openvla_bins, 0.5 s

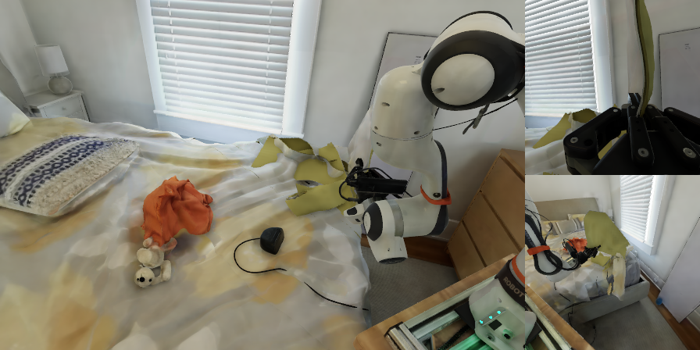R 328 -42 929, -2 -77 64, 99 7 11, 4. Camera 712, 4 -83 -56

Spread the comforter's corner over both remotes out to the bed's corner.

168 97 124 127 98 134 0
